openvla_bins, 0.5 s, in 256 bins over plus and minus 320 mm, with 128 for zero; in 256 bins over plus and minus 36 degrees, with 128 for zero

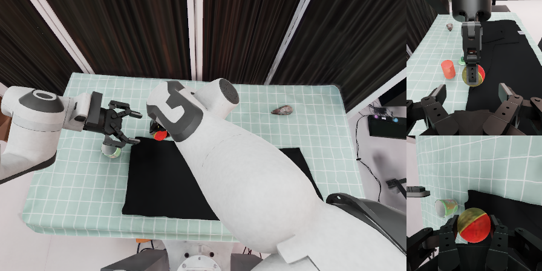R -142 -10 788, -62 28 73, 78 22 58, 44. L -208 -22 754, 82 20 53, 1 93 -36, 78. Camera 864, 1 -36 -93

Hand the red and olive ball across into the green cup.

128 128 128 128 128 128 10 128 128 128 128 128 128 235
